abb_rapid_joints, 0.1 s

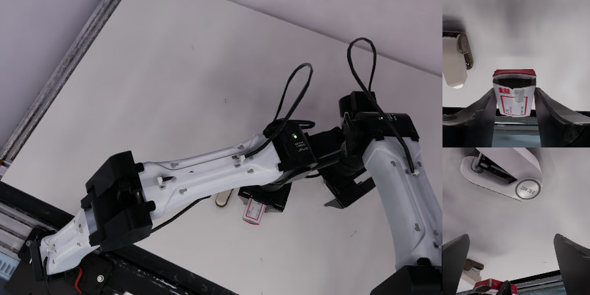R joints 22 128 108 -72 1 55, 370 -126 55, -3 -3 -100, -55 -83 4, 93. L joints -47 134 120 -78 0 -49, 275 -21 71, -1 2 -100, 5 -100 -2, 37. Camera 143 11 759, 29 12 -95, 40 -92 1
T_ROB_R: MoveAbsJ [21.7,128.3,108.2,-71.9,0.6,55.4], vmax, fine, tool0;
T_ROB_R: g_MoveTo 92.9;
T_ROB_L: MoveAbsJ [-46.5,133.9,120.0,-78.2,-0.1,-49.0], vmax, fine, tool0;
T_ROB_L: g_MoveTo 37.2;

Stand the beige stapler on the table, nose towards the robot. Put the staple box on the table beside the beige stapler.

T_ROB_R: MoveAbsJ [18.1,129.8,111.7,-71.9,1.7,66.6], vmax, fine, tool0;
T_ROB_R: g_MoveTo 93.8;
T_ROB_L: MoveAbsJ [-48.5,138.1,124.1,-78.0,0.4,-51.6], vmax, fine, tool0;
T_ROB_L: g_MoveTo 32.8;
